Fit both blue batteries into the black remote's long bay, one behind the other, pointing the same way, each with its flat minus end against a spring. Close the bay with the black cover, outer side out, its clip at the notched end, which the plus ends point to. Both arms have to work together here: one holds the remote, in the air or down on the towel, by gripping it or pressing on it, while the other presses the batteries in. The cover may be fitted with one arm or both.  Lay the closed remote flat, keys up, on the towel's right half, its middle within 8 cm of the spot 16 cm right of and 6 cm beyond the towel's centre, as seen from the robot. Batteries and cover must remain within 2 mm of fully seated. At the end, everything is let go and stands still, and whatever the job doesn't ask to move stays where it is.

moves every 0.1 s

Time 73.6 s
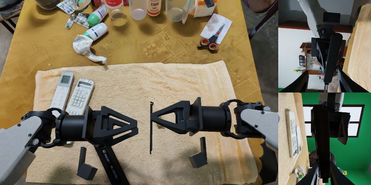C569 R499606275400500504500400501018e632561212 L493602268600500499500600492044e377578182

L508498502509504499500e491485526
L504499506504501501500
L500497507
L500499503e497495505
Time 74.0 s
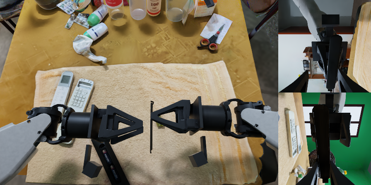C569 R499606275400500504500400501018e632561212 L496602268600499495501600500044e376575189

Le497496504
L498500502
L497498504
L497498503
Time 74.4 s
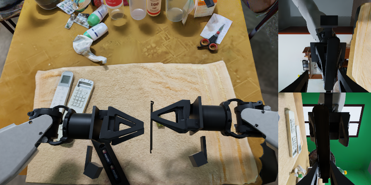C569 R499606275400500504500400501018e632561212 L496603268600500495500600500044e375574190

hold
hold
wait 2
L505503500
L511507500
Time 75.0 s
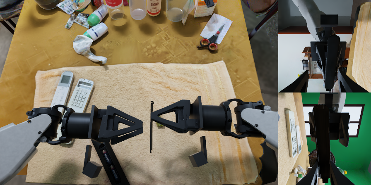C569 R499606275400500504500400501018e632561212 L496603269600500496500600500044e375574190

L513508500e502498513
L514507499e500495515
L509502502
L504497508
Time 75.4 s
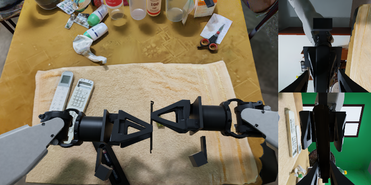C569 R499606275400500504500400501017e632561212 L501606268600500495500600500044e376574194

L503498504501499500495
L502500500500500500495e498495506
L502501499500500500495e498496506
L501500500500500500495
